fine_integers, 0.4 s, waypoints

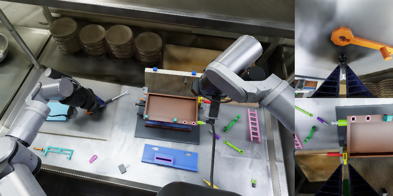R 510 -72 218, 21 1 -98, -6 100 -1, 16. L 515 345 12, 32 -35 -88, 74 68 0, 13. Camera 95 54 851, 50 10 -86, 19 -98 0
51048,-7197,21797,-898,29329,11,1589,51533,34479,1244,10780,24514,-2669,1343

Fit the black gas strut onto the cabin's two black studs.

51050,-7186,21806,-888,29316,14,1513,56544,35027,6660,13923,21452,1775,0
